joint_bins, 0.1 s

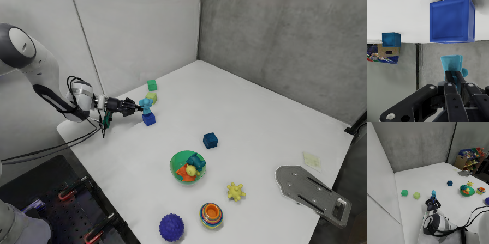R joints 58 65 -14 -88 -74 112 152, 605 290 106, 74 -64 -23, 66 75 2, 9. Camera 195 -399 750, 53 49 -69, 69 -72 2

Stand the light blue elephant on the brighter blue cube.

128 128 127 128 129 128 128 0
